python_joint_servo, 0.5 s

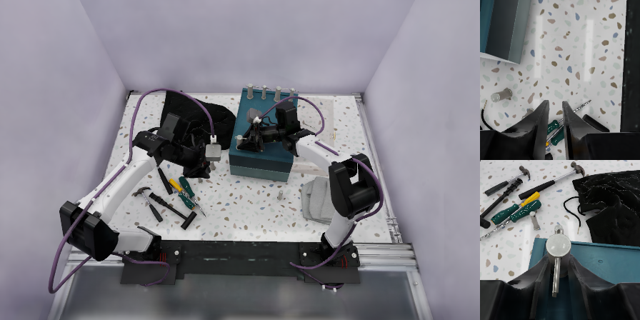R joints 24 101 67 5 -61 -26, 342 5 186, 3 97 -23, 100 -3 0, 20. L joints -26 75 70 -58 39 52, 217 106 201, 3 -72 -70, -100 -5 1, 13. Camera -184 -15 979, 50 2 -87, 2 -100 -1
right.servo_j([0.422, 1.764, 1.174, 0.086, -1.068, -0.447])
right.gripper.move(0.020)
left.servo_j([-0.451, 1.317, 1.219, -1.019, 0.683, 0.907])
left.gripper.move(0.013)

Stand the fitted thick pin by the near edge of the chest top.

right.servo_j([0.426, 1.783, 1.186, 0.084, -1.055, -0.445])
right.gripper.move(0.034)
